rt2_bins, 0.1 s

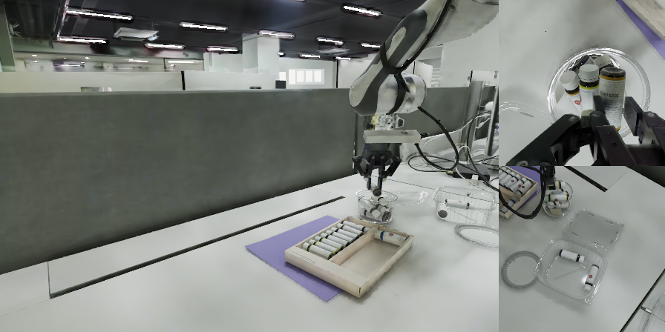R 644 -275 106, 0 0 -100, 69 72 0, 23. Camera 185 518 376, 79 -57 -23, -59 -81 -3

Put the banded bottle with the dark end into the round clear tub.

0 128 128 124 128 128 128 244
